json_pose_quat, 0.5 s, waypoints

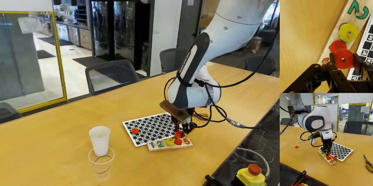R 416 -197 76, 8 -5 -100, 98 -18 9, 37. Camera 105 450 593, 60 -68 -42, -74 -68 4
{"arm": {"position": [0.416, -0.197, 0.076], "rotation": [0.044, 0.770, 0.637, 0.014], "gripper": 0.037}}

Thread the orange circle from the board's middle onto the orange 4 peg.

{"arm": {"position": [0.416, -0.196, 0.067], "rotation": [0.043, 0.771, 0.636, 0.014], "gripper": 0.000}}
